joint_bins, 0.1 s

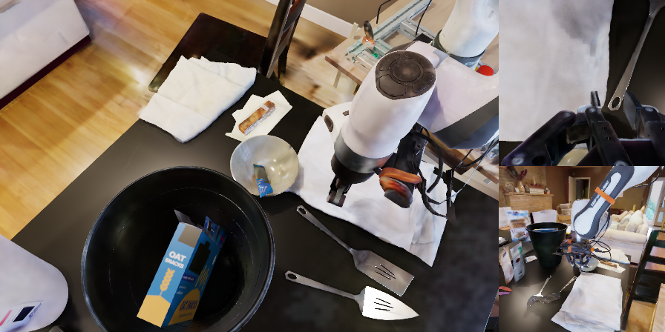R joints 16 12 -11 -137 5 150 69, 506 52 106, 2 2 -100, 92 40 3, 30. Camera 816 124 737, -30 -34 -89, -74 67 0

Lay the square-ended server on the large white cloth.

132 134 129 132 130 128 139 86
